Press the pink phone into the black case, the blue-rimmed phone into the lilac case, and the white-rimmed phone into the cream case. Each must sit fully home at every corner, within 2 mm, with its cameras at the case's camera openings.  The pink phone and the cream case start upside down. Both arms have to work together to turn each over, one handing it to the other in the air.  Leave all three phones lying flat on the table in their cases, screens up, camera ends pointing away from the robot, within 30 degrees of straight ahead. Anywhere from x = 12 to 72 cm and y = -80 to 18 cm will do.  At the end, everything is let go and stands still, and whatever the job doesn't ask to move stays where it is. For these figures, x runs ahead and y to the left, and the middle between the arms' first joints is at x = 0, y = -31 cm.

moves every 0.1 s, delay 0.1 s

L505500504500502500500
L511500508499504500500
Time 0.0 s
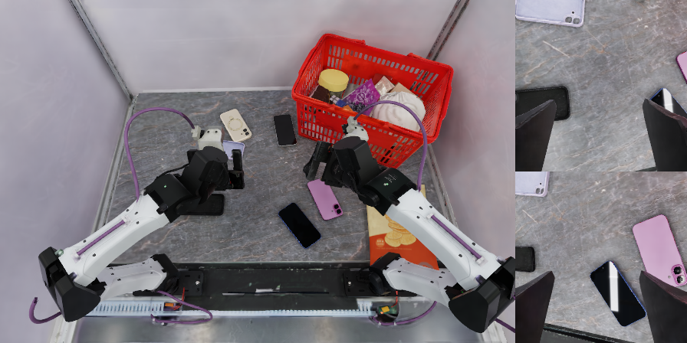C561 R537688357475564573592538499083 L474685355521559578598483486083

L524501519499509500500
L536499529500514499500
L551497546503520497500
L562496557505526495500
L568498568508531494485
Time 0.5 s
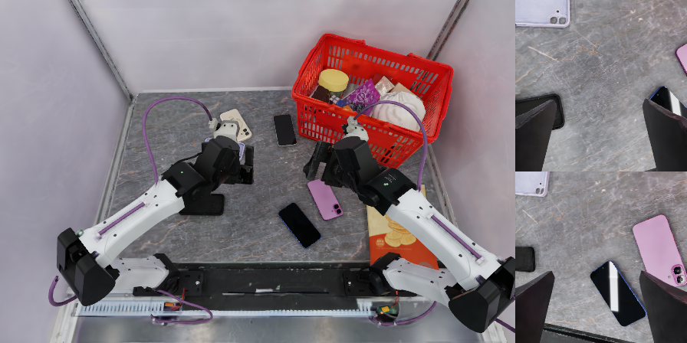C561 R537688357475564573592538499083 L482691362527565572596486477083

L569500573511534493485
L565504576515537491475
L562507578518538490485
L554511579522539490476
L549514579525540489485
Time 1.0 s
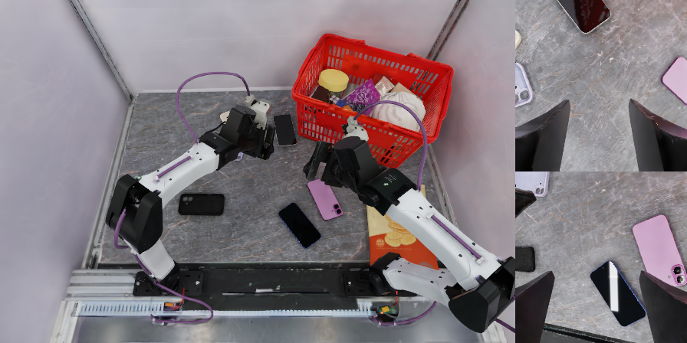C561 R537688357475564573592538499083 L501703389551562559582484446053

L541517574528539489475
L534519569529537489484
L529517559528532490486
L526513551526528490500
L523504538522521491500
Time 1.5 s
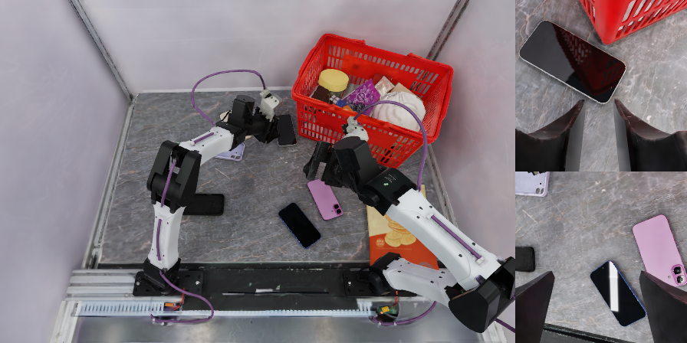C561 R537688357475564573592538499083 L511722415574548546556492418025

L521498529517516492500
L516491520513511494500
L513487516511507494500
L508487511509505495500
L506488507507504496500
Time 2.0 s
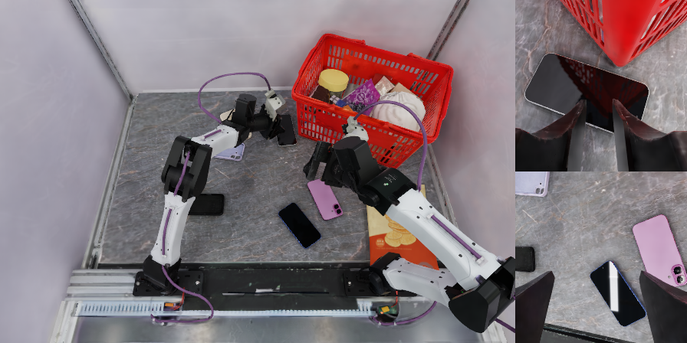C561 R537688357475564573592538499083 L517727423582539541545500411024

L504489506506504497500
L504489505505504497500
L504490505505503497500
L503491505504503497500
L502493504504503497500
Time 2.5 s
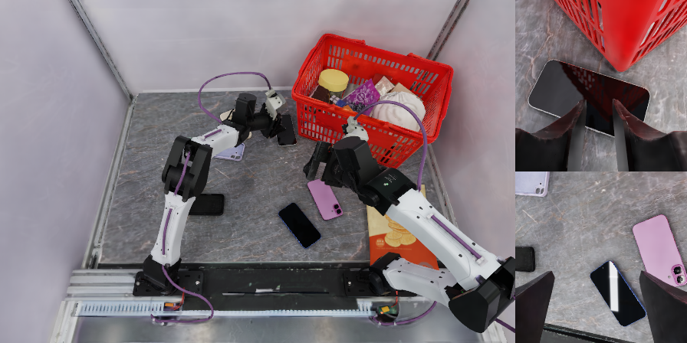C561 R537688357475564573592538499083 L517726424583538541544501410024

L501494504503502498500
L500496503
L499498502
hold
hold
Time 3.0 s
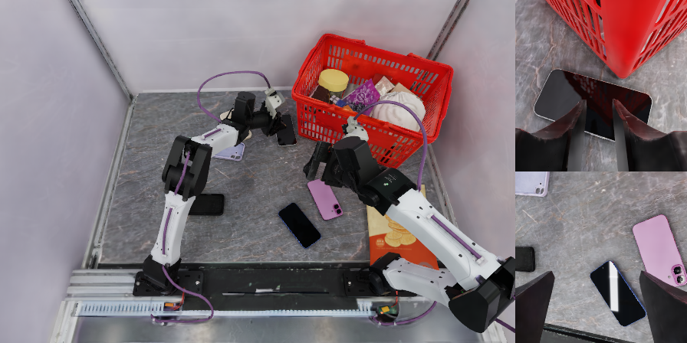C561 R537688357475564573592538499083 L518724425585535540542503409024

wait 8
L499513494498500501500
L498524489496500503500
L498532488495500503500
L498535489494500503500
L500532493495500503500
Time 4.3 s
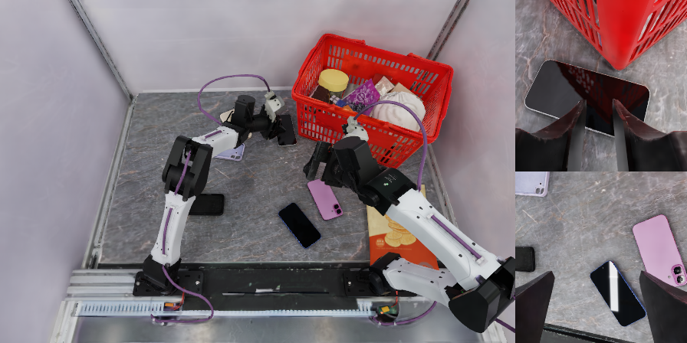C561 R537688357475564573592538499083 L517729423584537539541501409024

L500530494495500503500
L500526494496500502500
L500522494497500502500
L500515495
L500515494497500502500
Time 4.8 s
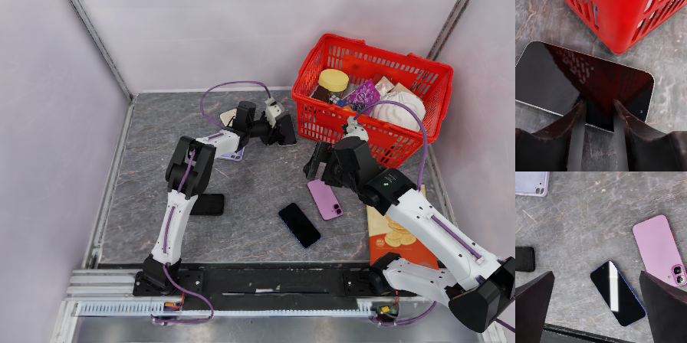C561 R537688357475564573592538499083 L517736422584539537541498409024

L500515494497500502500
L500515494497500502500
L500515494497500502500
L500515494497500502500
L499515492496500502500
L498515491496500502500
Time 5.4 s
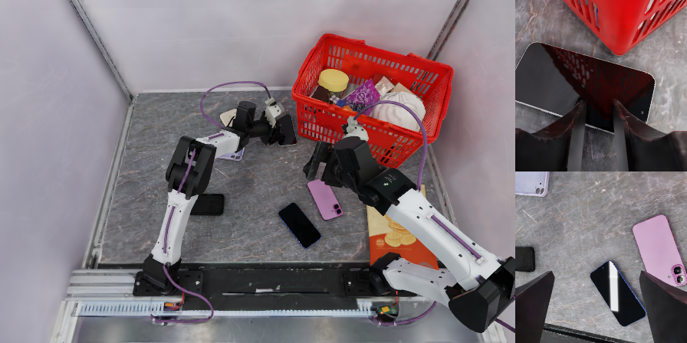C561 R537688357475564573592538499083 L517736423584539538541499409024

L496514488496499502500
L493514484495499503500
L491514479494498503500
L487515474492497504500
L485515470491497505500
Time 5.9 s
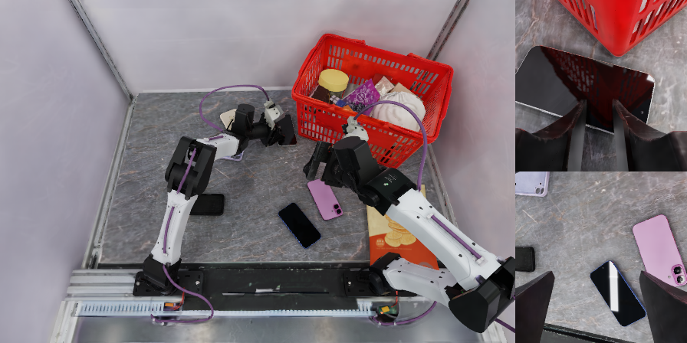C561 R537688357475564573592538499083 L517735422585535539541502409023

L484515469491496505500
L484514470491496505500
L484514470490496505500
L484514470490496505500
L485514469490495505500
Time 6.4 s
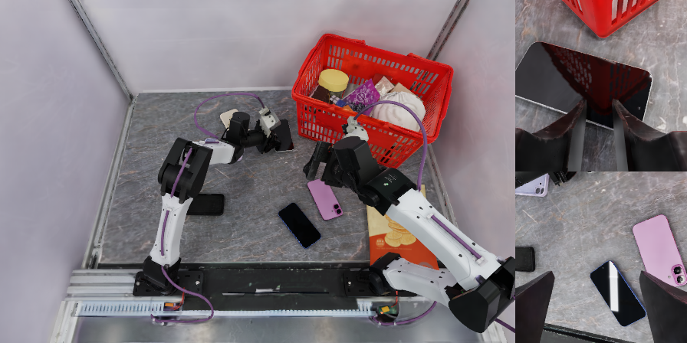C561 R537688357475564573592538499083 L513735414584535541543503410023

L485514468490495504500
L485514468490495504500
L486513468490496504500
L487513468490496504500
L487513468490496504500
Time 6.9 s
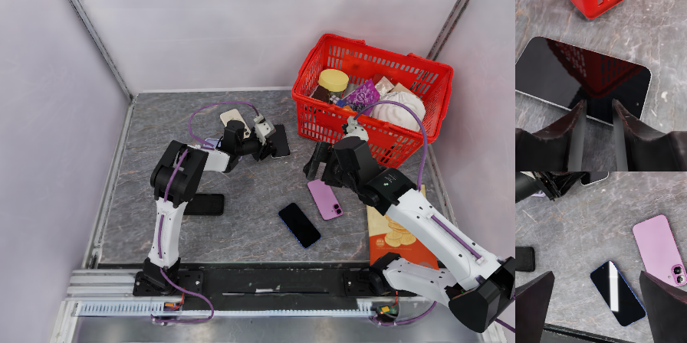C561 R537688357475564573592538499083 L508735407583535544546503411023

L488513468490496504500
L490513471490496504500
L491512473490497504500
L493512476490497504500
L494512478490498503500
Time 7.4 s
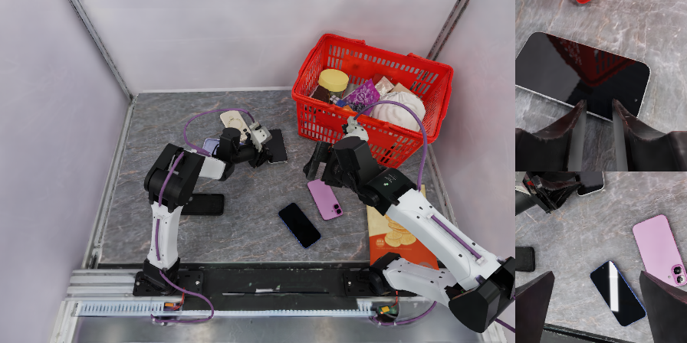C561 R537688357475564573592538499083 L504735401582535546548503412023

L496512481490498503500
L497512483491498503500
L498512484491498504500
L498512485490498504500
L498512485490499504500
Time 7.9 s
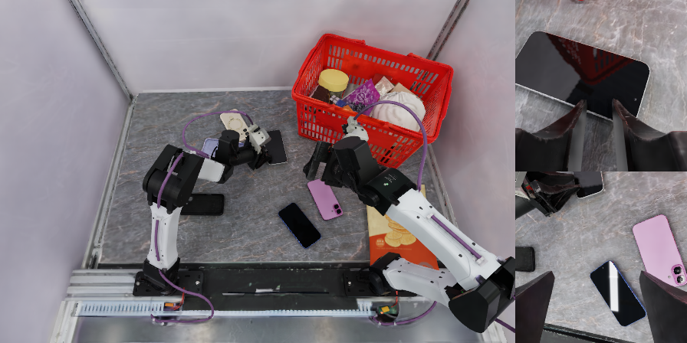C561 R537688357475564573592538499083 L504735400581535547549503413023

L498512485490499504500
L497512485490499504500
L498512486491500503500
L498512489493500503500
L498511492494500502500
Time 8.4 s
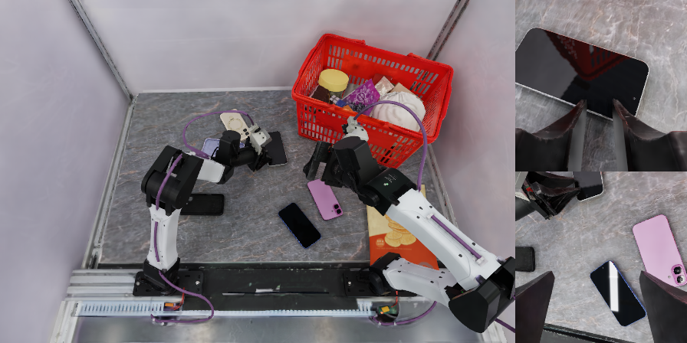C561 R537688357475564573592538499083 L504736398580538546550501413023

L498511493495500502500
L498511493495501502500
L498510494496501502500
L498509494496501502500
L498509494496501502500
L498509495496501502500
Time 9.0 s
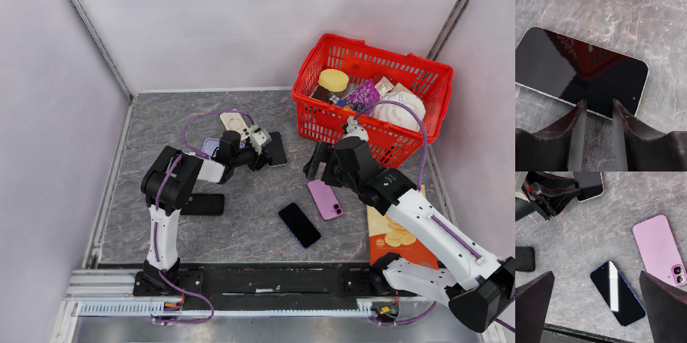C561 R537688357475564573592538499083 L504736398580538546550500414023

L498509495497501502500
L498509496497501501500
L499509496497501501500
L499509496497501501500
L499509496497501501500
L499509496497501501500
L499509496497501501500
L498509496497501501500
L499509496497501501500
R499500499501497500500 L499507496
R498501498502493500500 L499504497498501501500
R497501496505485499500 L499498498499501500500
R495502495509477498500 L500493499500501500500
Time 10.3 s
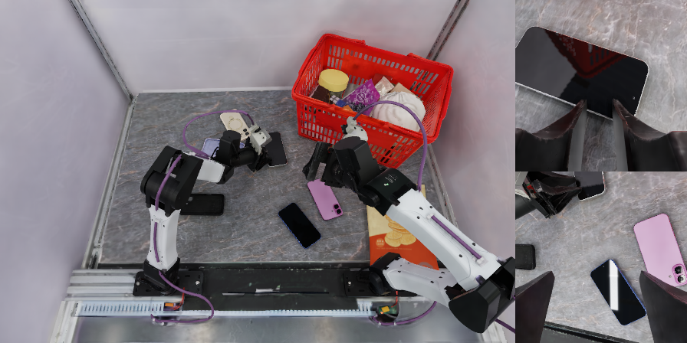C561 R536689356473564572592538501083 L504736397580539546550499414023

R493498494517468497500 L501480501503501498500
R489495493524460497500 L502467504507500497500
R487490492532454495500 L504453510510499495514
R485485491538451495500 L506440516513497493514
R484481490544451493500 L507430532512491492525
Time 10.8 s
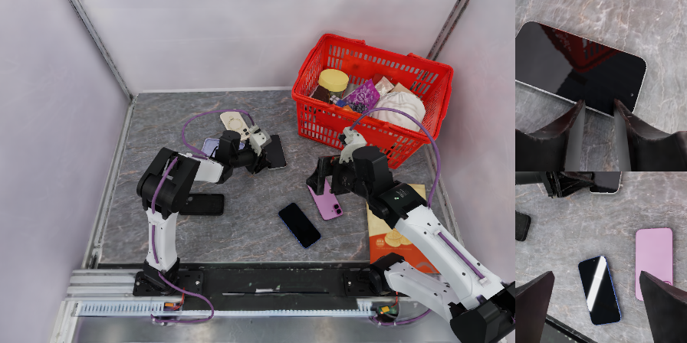C561 R537692352448552568585529543083 L503736393578545543550495414036

R483479489548452493500 L507421546513484492516
R484478486552455492500 L506419564509474493525
R486477484554457492500 L504419577507466493515
R488478481555460492500 L495431580502457495525
R489478480556463492500 L486448578497451496516
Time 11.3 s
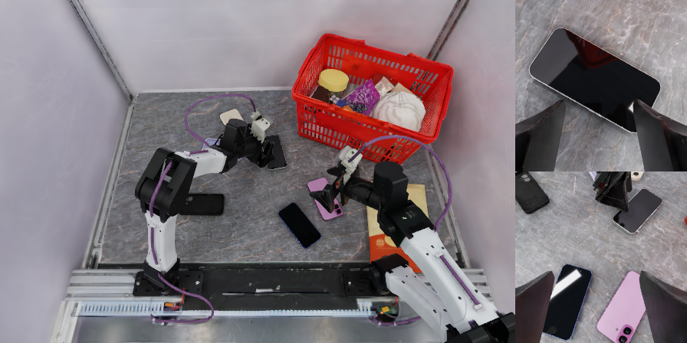C561 R535689348423527557558494581083 L502728402566553554567490427066

R490480480551468493500 L474469572494446498514
R490484480546473493500 L465485566492442499500
R492486483536479495500 L456488558495440499500
R494488486528484496500 L452481556501439499500
R496492491518489498500 L452475551507442500500
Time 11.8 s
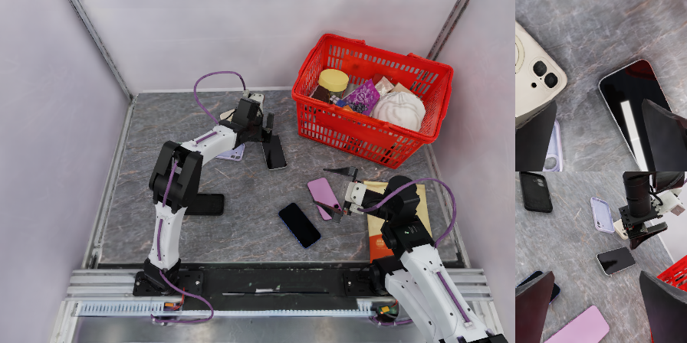C561 R533684342409508540530448580083 L493729418522570568597489479081

R497496494511493499500 L453473549512445501500
R498499496506495499500 L458477542515454501500
R498500497504497500500 L463482537516461502500
R499500498503498500500 L474485532515472501500
L484485533516481500500
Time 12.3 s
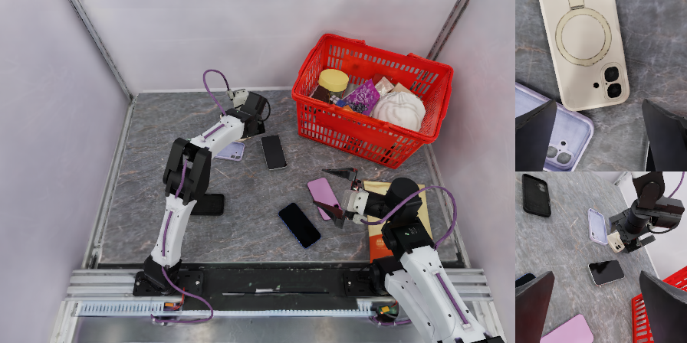C561 R533682340406505535525439575083 L479733423478574564595502530081

L492481534517487497500
L497477535517491496500
L498476535517493496500
L498476535517494496500
L498476536518494496500
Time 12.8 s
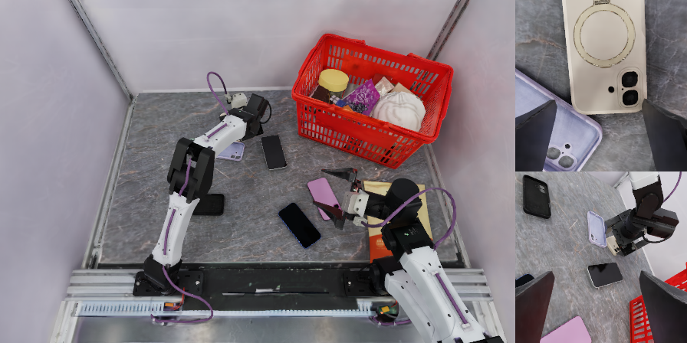C561 R532682340406504533524438574083 L476736422470574560592506538081

L498476536518494497500
L498476535518494497500
L498476536518494497500
L499476534517495496500
L502477532516497495500
L505477528514498493500
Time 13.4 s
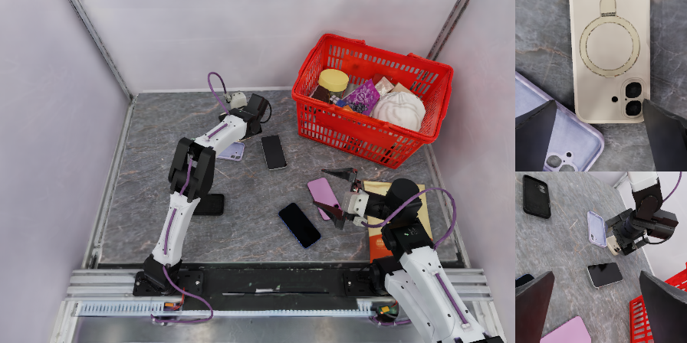C561 R532682340406504533524438574083 L474735424466571562591507542081

L508479523512499493500
L510483517509501494500
L510488511507501495500
L508493506504501496500
L506495503502501498500
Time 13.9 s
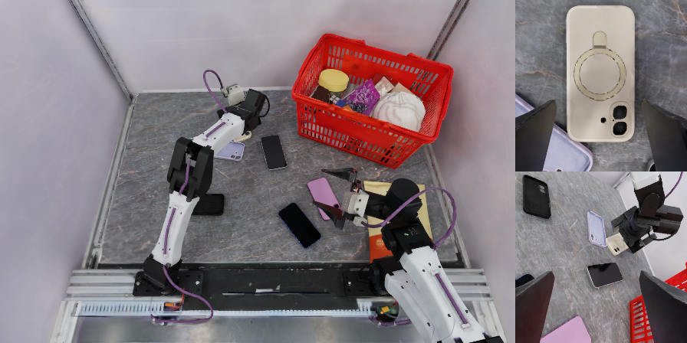C561 R532682340406504533524438574083 L474731430467565568590499544081

L504497500
L503498498
L503498498
L503498498
L503499498
L502499499
L501499499
hold
L501498499
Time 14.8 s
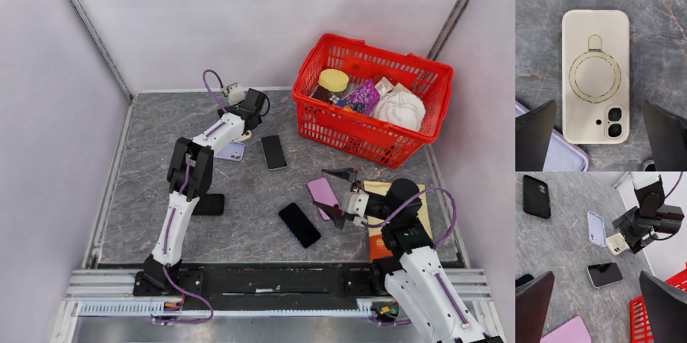C561 R532682340406504533524438574083 L475731431468565569590497544081

L500498499
L500498499
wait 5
L502497495
L505496491
L505496491
L504496492
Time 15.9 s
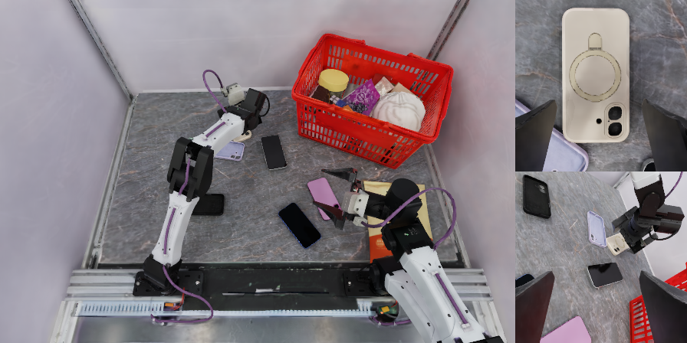C561 R532682340406504533524438574083 L475730431468565569590497544081

L502507492499500501500
L500518492497500502500
L498523492496500503500
L499524493496500503500
L499529493495500504500
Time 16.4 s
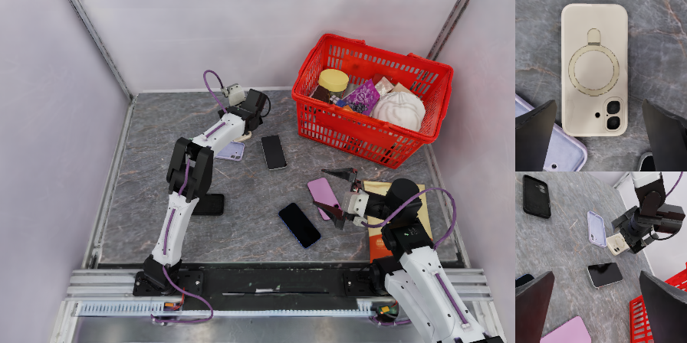C561 R532682340406504533524438574083 L476730430469565569590496544081

L498535492494500504500
L498535492494500504500
L498535492494500504500
L498535492494500504500
L498535492494500504500
L498532492494500504500
L499521494496500503500
L501506498499500501482
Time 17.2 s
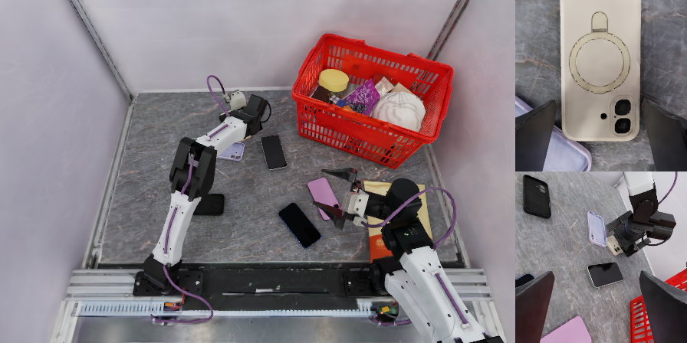C561 R532682340406504533524438575083 L475739428466568565590502545081

L500499500500501501482
L499499500500500501486
L499499500500500501489
L499499500500500501489
L499499500500500501489
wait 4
L499497501501500500490
L500494501
L500486502503500499490
L501478503504500498490
L502462505507500496490
L503446507510500495490
L507430505512501489490
L511415504514501484490
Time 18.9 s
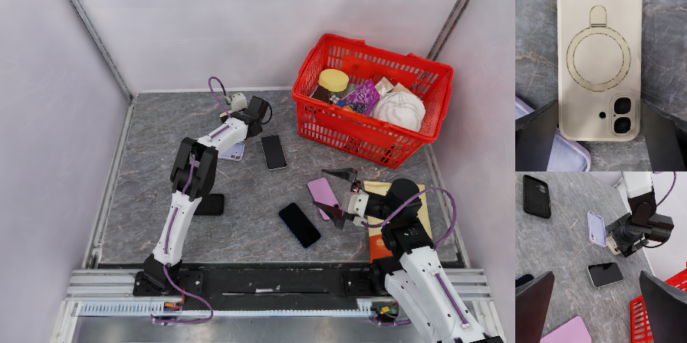C561 R532682340406504533524438575083 L475738427467568565590501544075

L521411497513503473490
L531416491511505464490
L542432476504507453490
L551444467498509444490
L557447455492511438490
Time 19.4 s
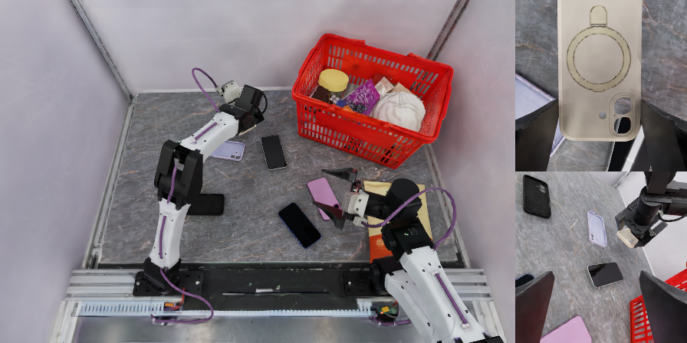C561 R532682340406504533524438575083 L482719422487570570588476541075

L560442446488512434490
L555432439485512434490
L551422434483512434490
L543415428480513436490
L537412422477515438490
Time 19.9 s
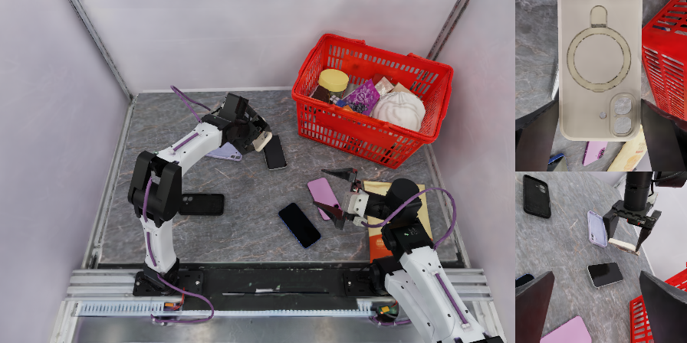C561 R532682340406504533524438575083 L498711398540576551562437546075

L527413419475517443490
L518414416474519446490
R493500504503499500500 L510420424476519453490
R486500508505498499500 L503426431479518459490
R472501515508497500500 L499435448485516467490
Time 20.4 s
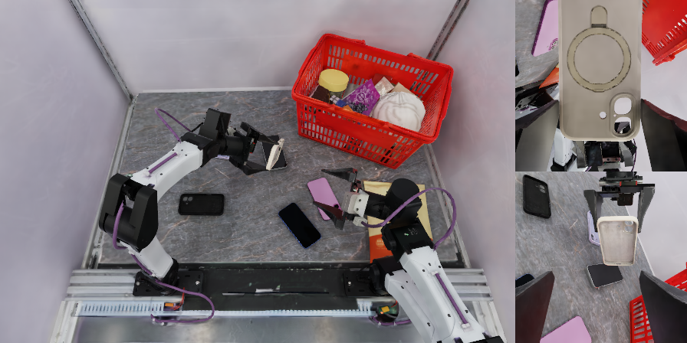C561 R532682340406504533523437574083 L505694370580556521531431565075

R462501521509496500500 L497445460490514474490
R461501524509499501500 L496455474495510480490
R465498526509502502500 L496463483499508485490
R475490523511504503460 L496469489502506488490
R481483519511504504460 L495470491503505489490
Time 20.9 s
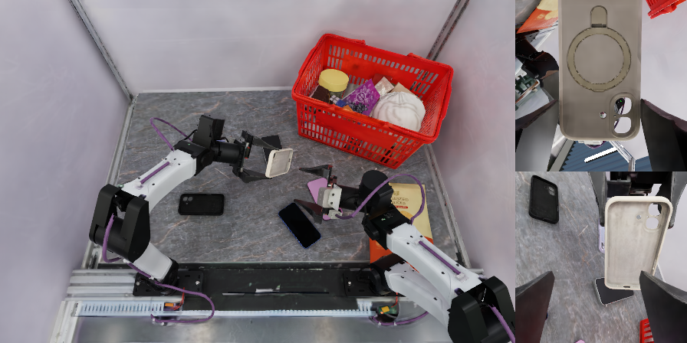C561 R518691346404509527516438577073 L506686360591542506525436573075

R489479513510503504460 L495471493504504490490
R493475509510502505485 L495472493504504490490
R495477506509501504489 L496474493504504491490
R495479505508500504500 L498481493503504493490
R495481503507499503500 L500491494501504496490
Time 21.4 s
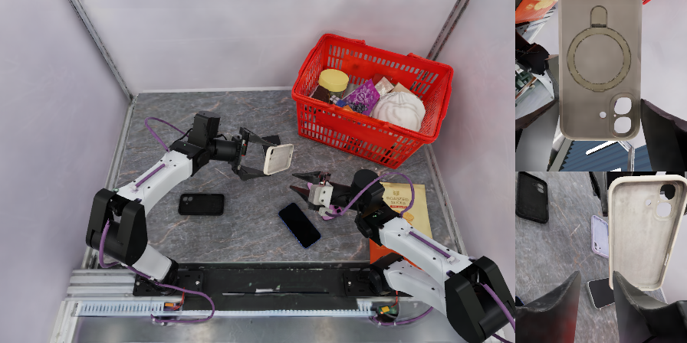C561 R516690349405507531519435574030 L504680359593535507521432570075

R495482503506499503500 L501499496499503499490
R496484502505499503500 L500503498
R497488501504499502500 L500504500
R498494500 L500505501
L500505501
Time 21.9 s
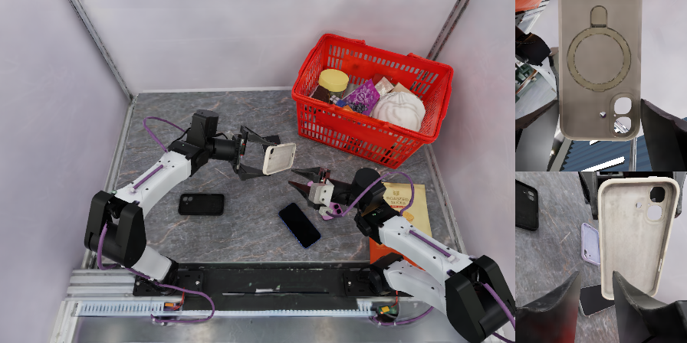C561 R515686350405502530521432570030 L504677358595532504521430569075

L500505501
R500502500 L500505501
R501502500 L500504502
R501502500 L501503502
L501502503
